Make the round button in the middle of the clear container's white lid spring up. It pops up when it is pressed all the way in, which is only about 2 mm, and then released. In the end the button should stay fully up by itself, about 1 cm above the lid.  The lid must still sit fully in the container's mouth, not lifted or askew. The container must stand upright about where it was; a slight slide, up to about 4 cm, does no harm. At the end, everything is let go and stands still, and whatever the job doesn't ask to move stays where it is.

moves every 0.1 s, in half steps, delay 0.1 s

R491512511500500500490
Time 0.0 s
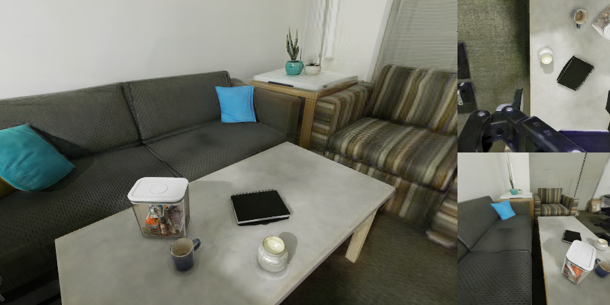C529 R499480314509599511440497580088e393386246

R486526522500500500490
R468552544499500502483
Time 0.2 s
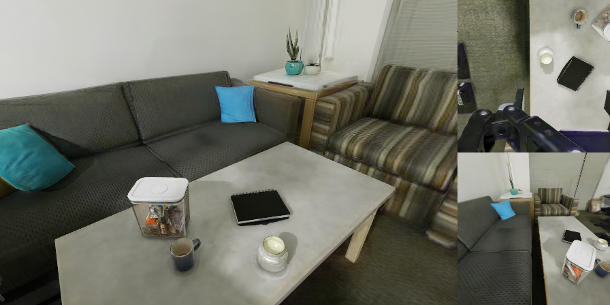C529 R499480314509599511440497580081e393386246

R458574564499502502490
R445600584499502502483
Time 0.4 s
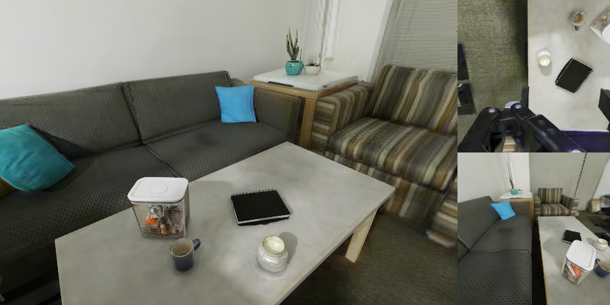C529 R496484317509599510439497580072e394386247

R436616595499502502490
R432624600498502503482
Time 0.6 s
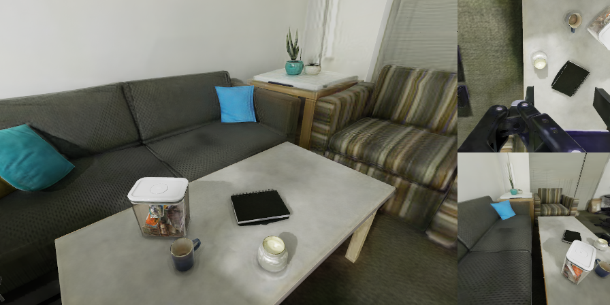C529 R492491323508599509439498579062e395386250

R432628600498504503490
R435626599498504503482
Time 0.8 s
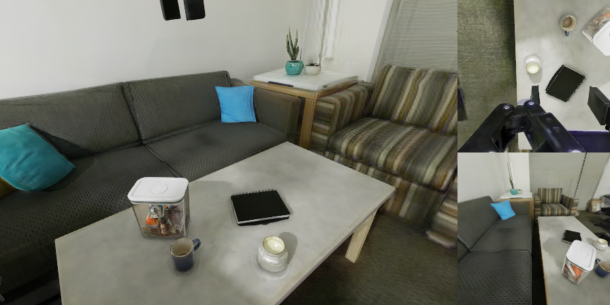C529 R486500330507599508439498579052e398386254

R438628599498504503491
R438628599498504503483
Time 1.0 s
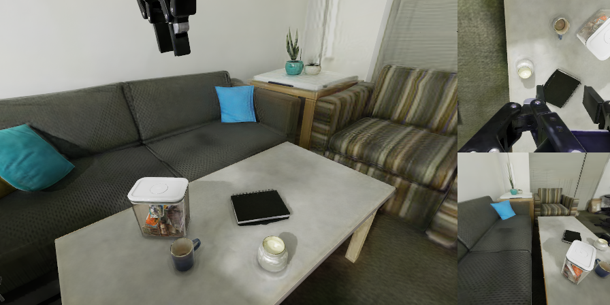C529 R481509338506600507439498579042e402387260

R441630598498504503491
R444632598496504505483
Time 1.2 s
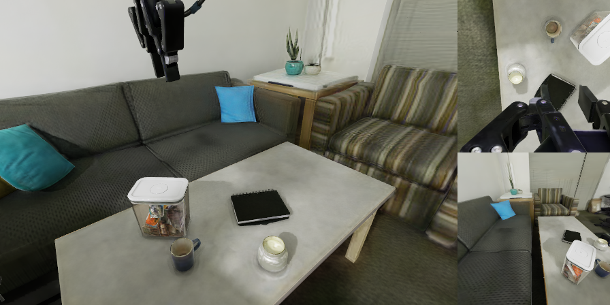C529 R475519345505600506439498579033e406389267

R448632599495502503490
R453634603495502503482
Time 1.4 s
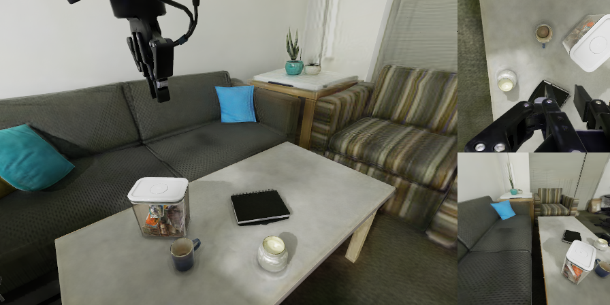C529 R469529351504600505440498580023e410392274

R457636604496502502490
R458640602496502502482
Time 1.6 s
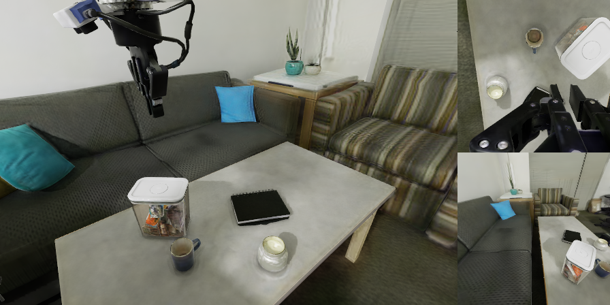C529 R464538358502600504440498580013e413396282

R460644600494502501490
R461648599494502501493
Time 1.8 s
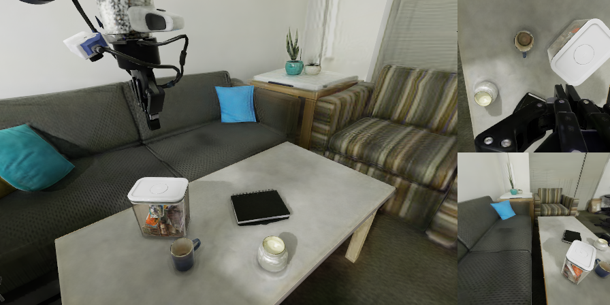C529 R459548364501600503440498580004e416402291

R464652599
R471648589
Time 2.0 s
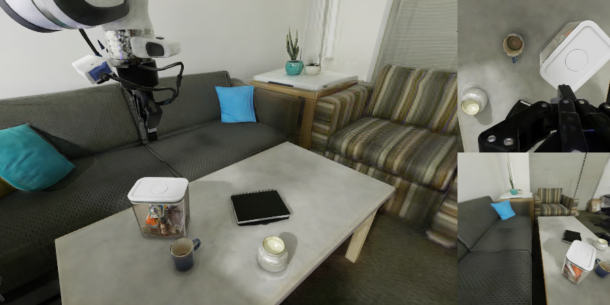C529 R454559370500600502440499580000e418409299

R478644580498502499500
R488630564
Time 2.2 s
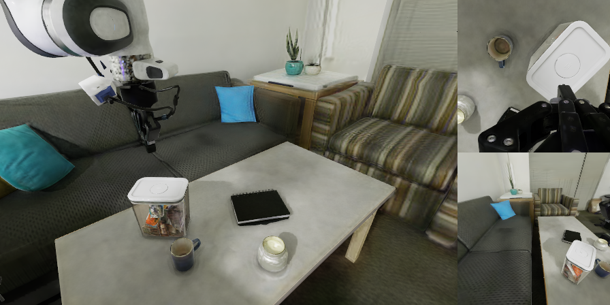C529 R450569376499600501440499580000e420417307

R497616556
R504598544
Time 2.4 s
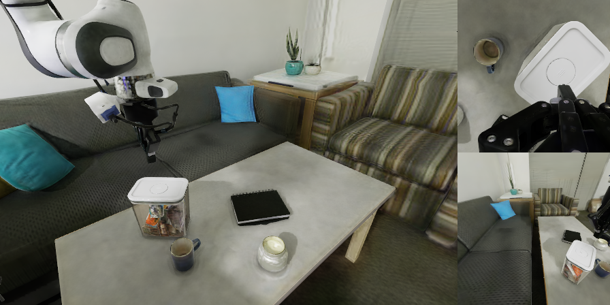C529 R448579380498600500440499580000e421424312

R507582536
R510564526
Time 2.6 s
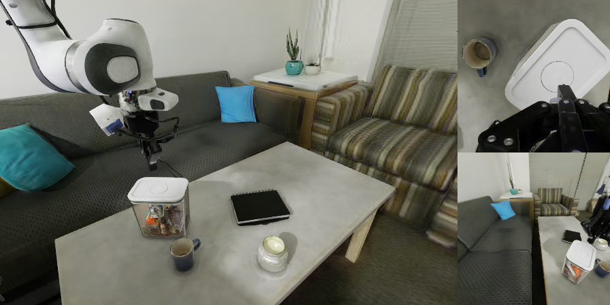C529 R447586382498600500440499580000e421431316

R512548520
R513532515
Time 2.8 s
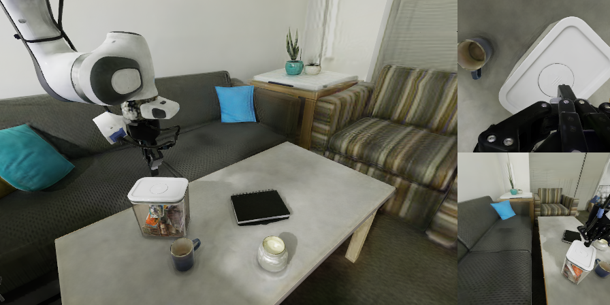C529 R446591383498600500440499580000e422435318

R513522513
R511512511
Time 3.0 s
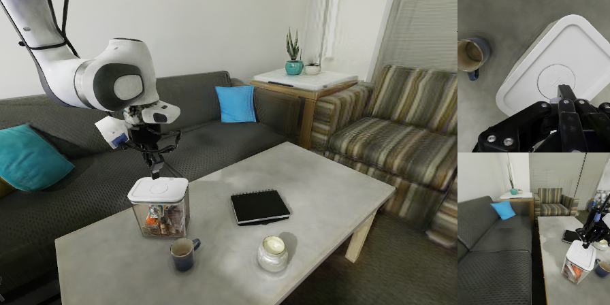C529 R447593384498600500440499580000e422437319

R511508511
R511504509
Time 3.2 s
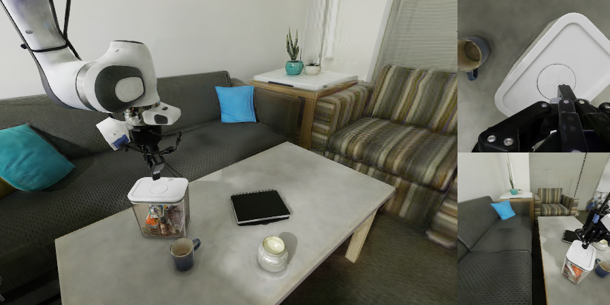C529 R447594384498600500440499580000e422438319

R509504507
R509504505
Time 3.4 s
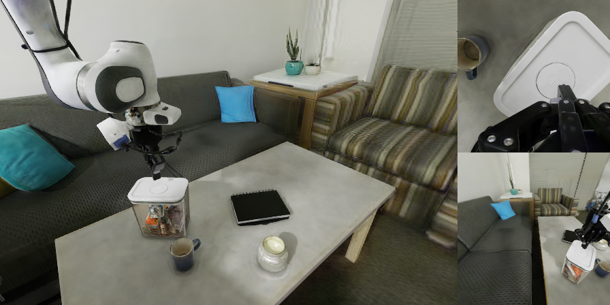C529 R447594384498600501440498580000e422438319

R509504505
R508504503
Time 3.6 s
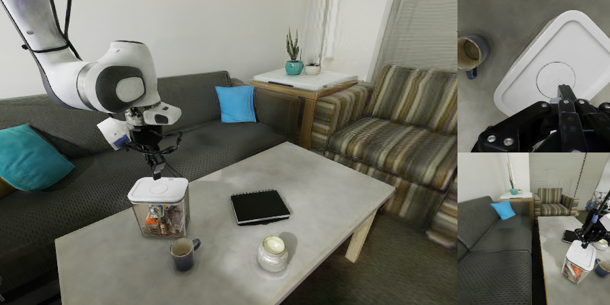C529 R447594385499600501440499580000e422438319

R505502504
R503502502
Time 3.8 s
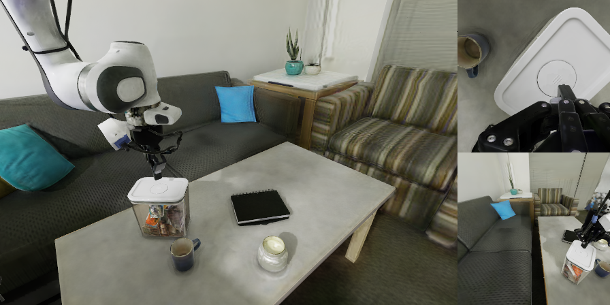C529 R448594385500600500441499580000e422439320

hold
hold
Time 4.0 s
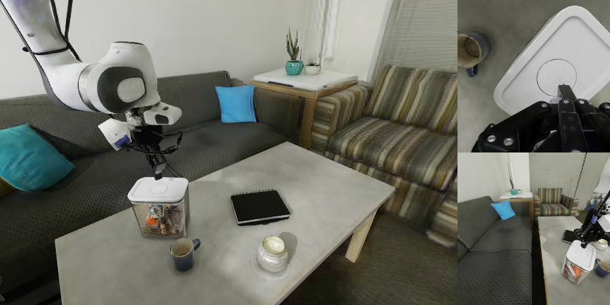C529 R448595385500600500441500580000e421439320

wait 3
R498504499
R498510499
R498516496
R498520496
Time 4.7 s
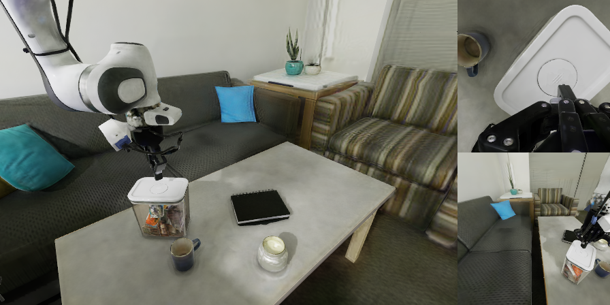C529 R448595385500600500441500580000e421439320

R498522499
R498522499
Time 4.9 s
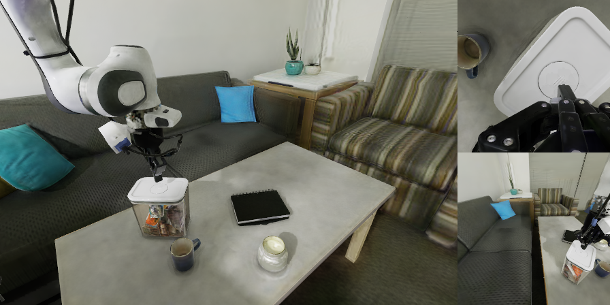C529 R448596384500600500441500580000e422440320

R500522500
R500522500
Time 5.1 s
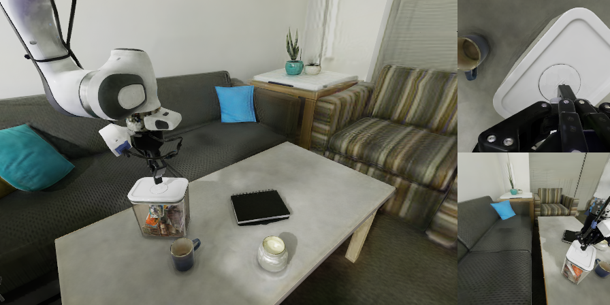C529 R448598384500600500441500580000e422441321

R500522500
R500516500
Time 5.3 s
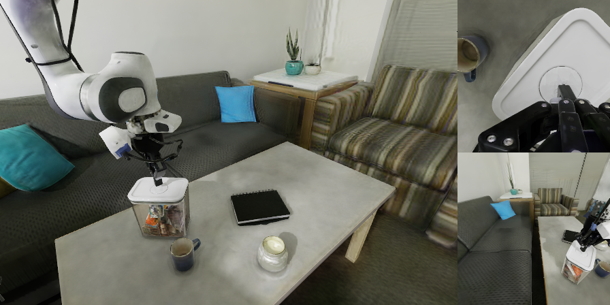C529 R448600384500600500441500580000e422443321

R502516501
R502516501
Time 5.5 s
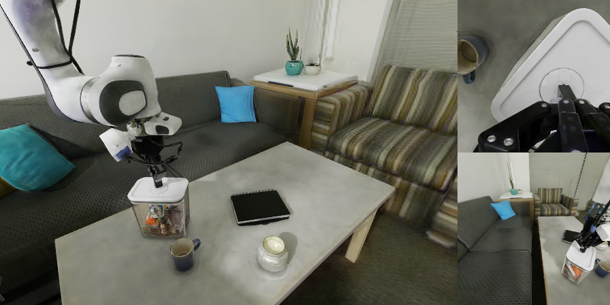C529 R448601384500600500441500580000e422444321

R500518503
R500520503
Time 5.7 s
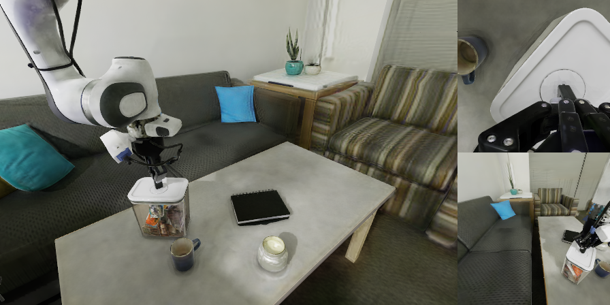C529 R448602384500600500441500580000e422445322

R500522503
R500524503
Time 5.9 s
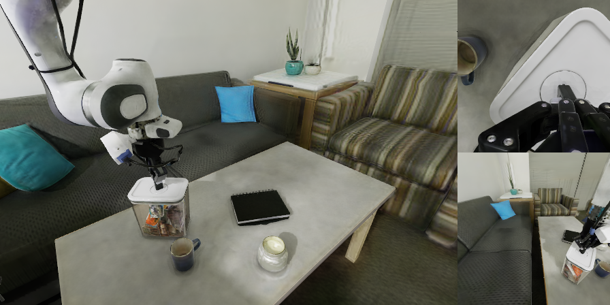C529 R448603384500600500441500580000e422445322

R500530500
R500536500
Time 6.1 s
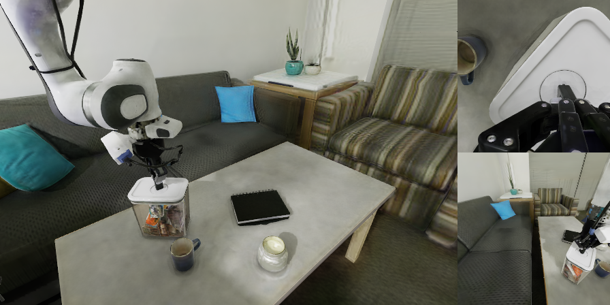C529 R448603384500600500441500580000e422445322

R500540500
R500546500
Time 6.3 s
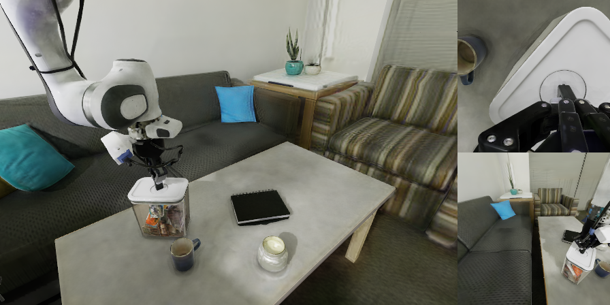C529 R448603384500600501441500580000e422445322

R500500500
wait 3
R498488499
R498476499
R498456499
R500434497
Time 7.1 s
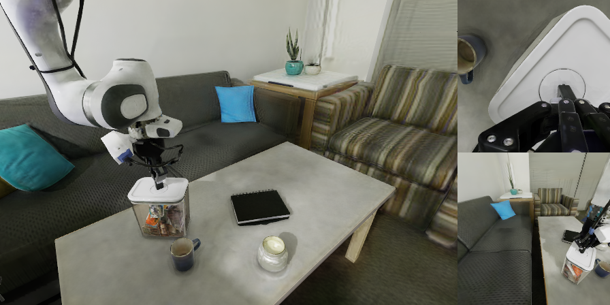C529 R448602385500600501441499580000e422445322

R496416492499500502517
R494402482496500502517
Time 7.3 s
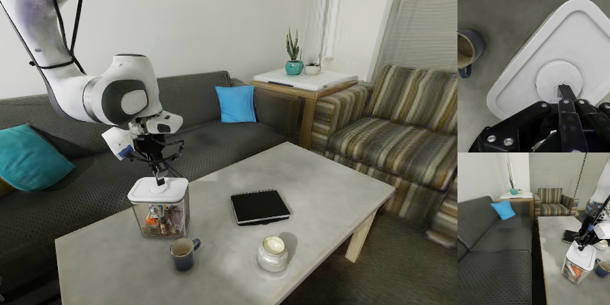C529 R449599387501600503441499580001e422443321

R490398474493500502540
R486398469492500504532
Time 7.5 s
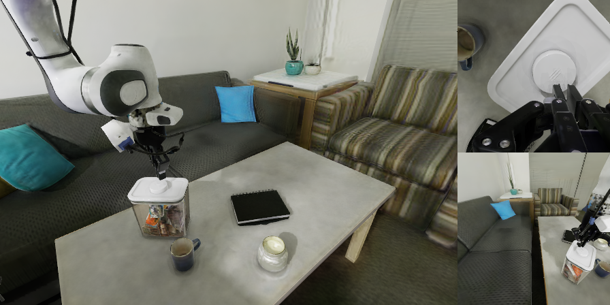C529 R449594388502600504441498580015e421439320

R485410468492500504540
R483424466492500504540
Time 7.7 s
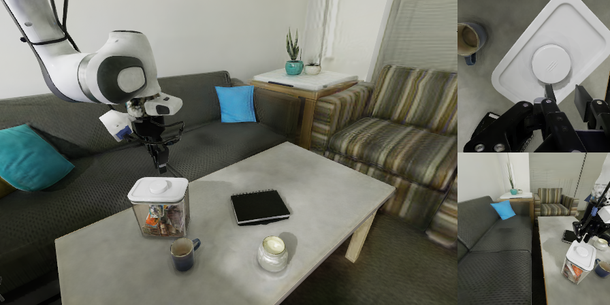C529 R450588388502600504441498580033e421435318

R483442466492500504540
R483458466492500504540
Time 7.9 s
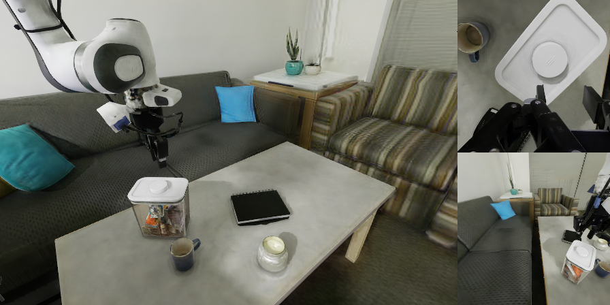C529 R450583388502600503441498580050e420431317

R485470468495500503533
R485478471495500503524
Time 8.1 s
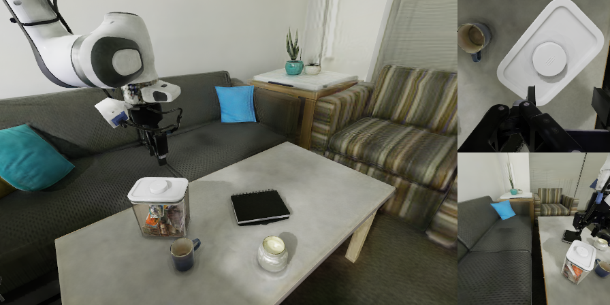C529 R449581388502600503440499580068e420429316

R487482472495500503515
R488482476495500503506
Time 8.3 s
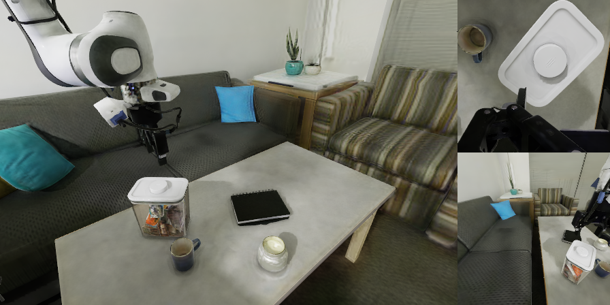C529 R449581387501600503440499580085e420429316

R490482477495500503500
R490482480
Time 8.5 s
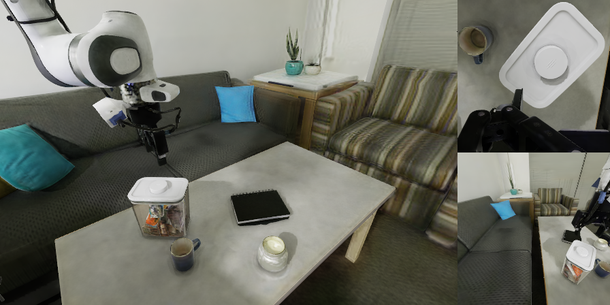C529 R449581386501600502440499580088e419428315

R491484485
R495490491
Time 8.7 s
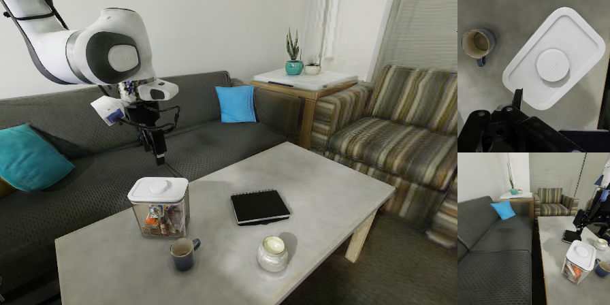C529 R448579385501600501441500580088e419427315

R497496498
hold
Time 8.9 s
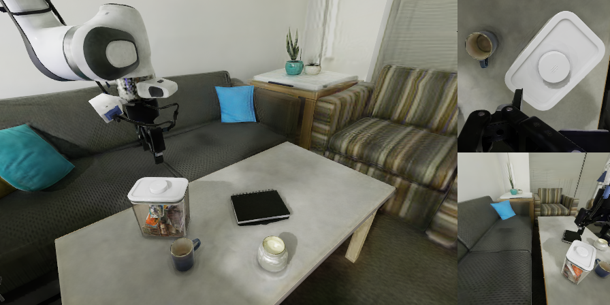C529 R448578384501600500441500580088e419426314

R499506502
R499506504
